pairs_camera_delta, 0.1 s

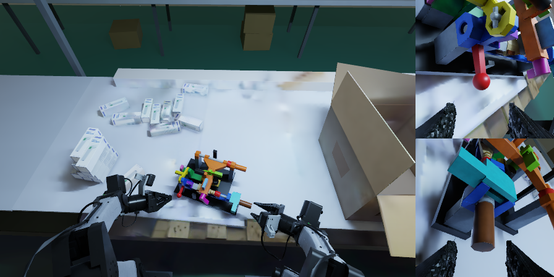R 176 262 784, -77 -23 60, 25 -97 -5, 41. L -157 225 806, 81 0 59, 59 -11 -80, 44. Camera 872, -1 -62 -78

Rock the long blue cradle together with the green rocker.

R: position x=+0 y=+0 z=+0 rotation rx=-0.1 ry=+0.0 rz=+0.0 grip=+1 | L: position x=+17 y=+1 z=+14 rotation rx=+0.0 ry=-0.4 rz=+0.2 grip=-6
